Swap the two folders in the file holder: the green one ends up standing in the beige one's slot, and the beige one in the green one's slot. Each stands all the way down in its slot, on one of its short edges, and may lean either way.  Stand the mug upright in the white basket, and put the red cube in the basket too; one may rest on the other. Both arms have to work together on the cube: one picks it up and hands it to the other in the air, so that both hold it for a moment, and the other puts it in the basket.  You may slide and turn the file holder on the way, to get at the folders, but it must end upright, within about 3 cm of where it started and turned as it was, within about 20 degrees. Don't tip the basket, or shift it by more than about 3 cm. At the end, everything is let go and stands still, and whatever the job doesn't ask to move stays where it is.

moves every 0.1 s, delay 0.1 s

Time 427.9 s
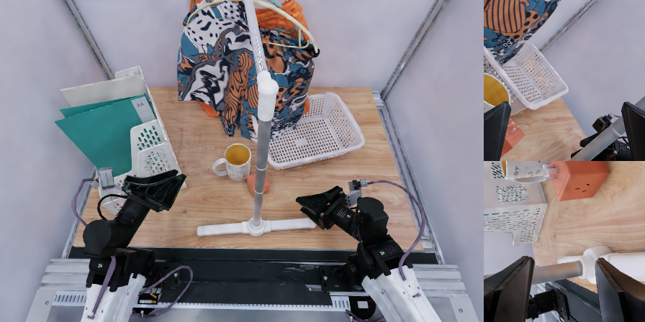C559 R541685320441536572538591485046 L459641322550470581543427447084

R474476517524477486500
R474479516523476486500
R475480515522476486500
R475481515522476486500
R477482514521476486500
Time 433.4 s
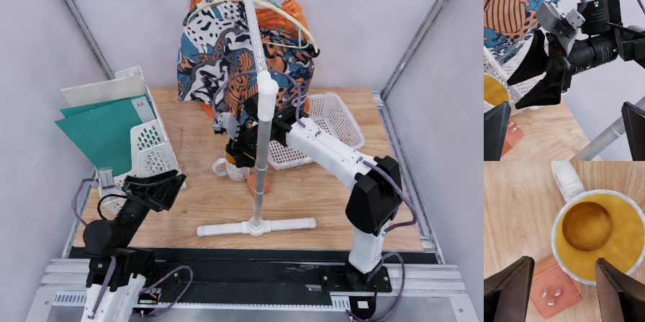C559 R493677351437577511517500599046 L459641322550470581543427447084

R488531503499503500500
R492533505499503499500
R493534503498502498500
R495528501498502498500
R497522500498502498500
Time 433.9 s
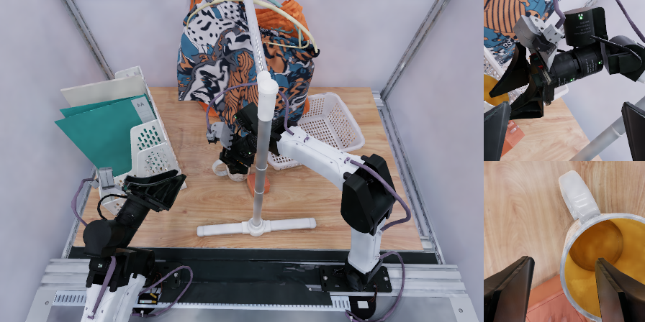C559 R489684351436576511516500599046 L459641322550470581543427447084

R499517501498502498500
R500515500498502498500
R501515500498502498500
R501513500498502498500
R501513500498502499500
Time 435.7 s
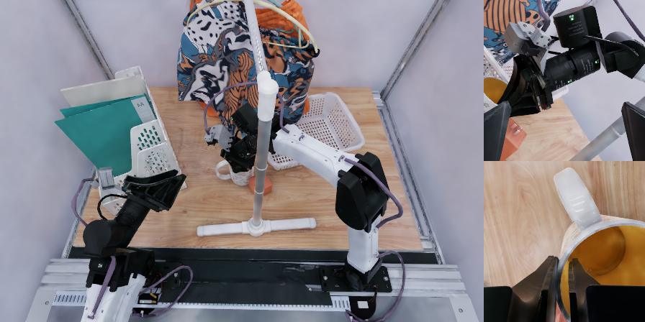C559 R491685348443582506520507598007 L459641322550470581543427447084

R492427508507499507494
R491439509508499508494
R495460505506499505494
R497474502504498504494
R497480502504498503494
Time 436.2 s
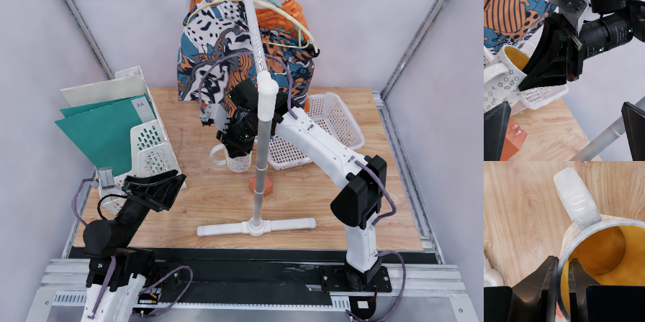C559 R489667350441580508520504598007 L459641322550470582543427447084

R497479503505498504494
R495477505506498505494
R494474506507498506494
R494476506507498506494
R495482504505498505494
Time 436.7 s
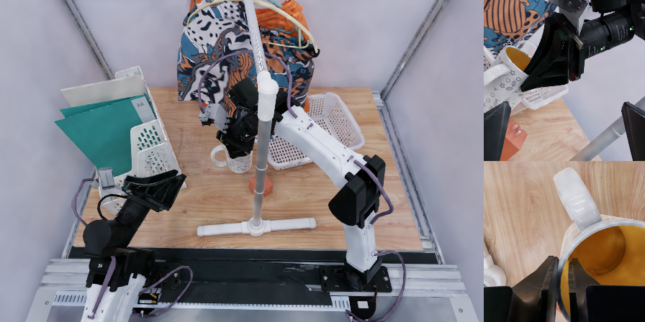C559 R489666350441580508520505598007 L459641322550470582543427447084

R497489502503499503494
R498492501503499503494
R498492501502499503494
R499493501502499502494
R499494500
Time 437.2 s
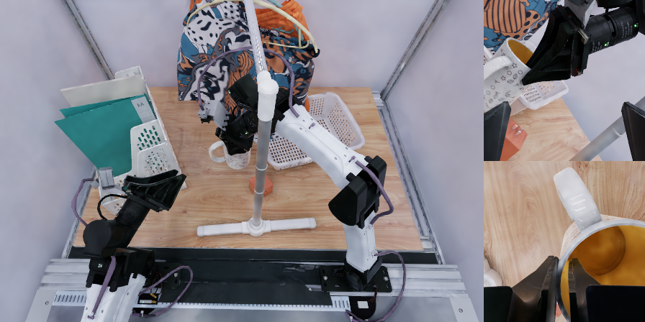C559 R488664351439579510519502598007 L459641322550470582543427447084

R500494500
R500495500
R500495500
R500495500
R501495500
R501496500
R501497499
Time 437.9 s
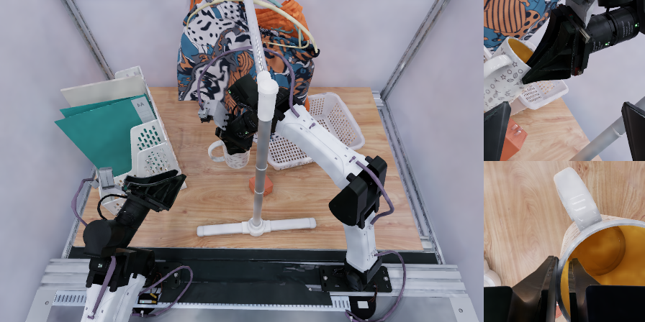C559 R488663351439578510518502598007 L459641322550470582543427447084

hold
hold
hold
R500503500
R500503501
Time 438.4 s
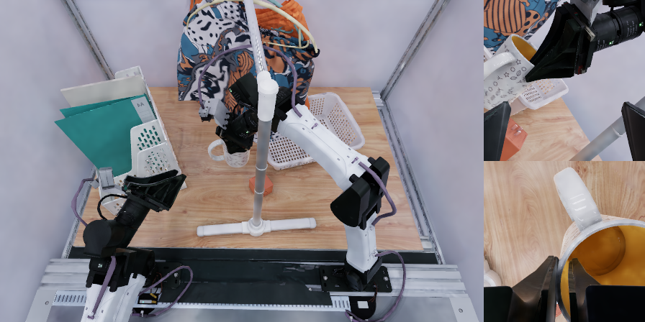C559 R488662351438578511518501598007 L459641323550470582543427447084

R500503501
R500503500
R500503500
R500503500
R509498507500507498494 L507505501502503507500
R519494514502513496494 L514509502504506513500
R529488521504518496494 L520516506504509520500
R537481526506522496494 L524519507505511523500
R545478531507524496494 L526520507506513525500
R549479533508525496494 L526517505507514526500
R549488531507525495494 L526513504508514526500
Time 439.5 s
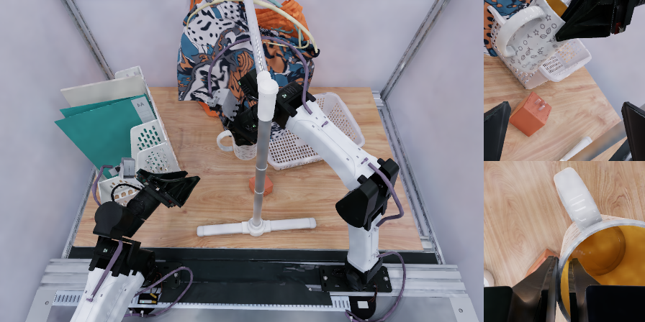C559 R496657357442578523533496594007 L466653327562488577553434447084

R548496529506524494494 L525507504510515525500
R548505529504523494494 L524503505510515524500
R547508531504523495494 L523505506509515524500
R545512533504524497494 L522507506508515525500
R544514534504526498494 L522508506507516525500
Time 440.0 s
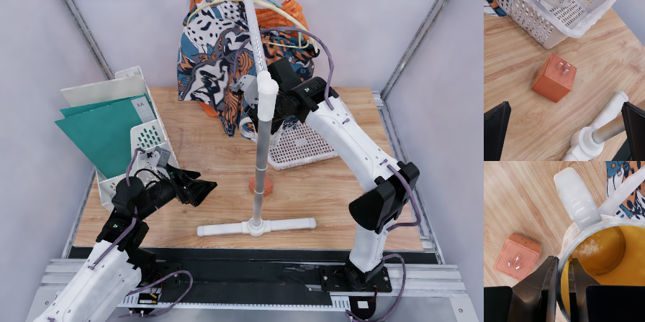C559 R511656365452579539553491584007 L475664330575511565561450438084

R540517534504527501494 L522508507507516524500
R536520535503528502494 L521509507506516524500
R533524534503528504494 L521510507506516524500
R530527535502528505494 L520510508506515524500
R527531532503525504494 L519509510506515523500
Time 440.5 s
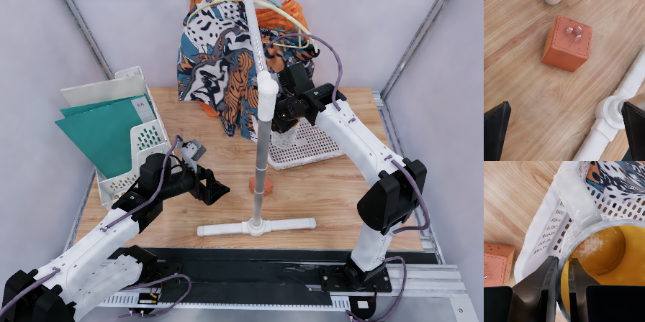C559 R523665374462578549574493567007 L484673333579537549561467427084

R525531529503523503494 L519511511505514524500
R519533524504517502494 L518512511505514524500
R515534520504513501494 L519512511505515524500
R513534514503510499494 L519512511504515523500
R512532510501508498494 L518512511503514522500
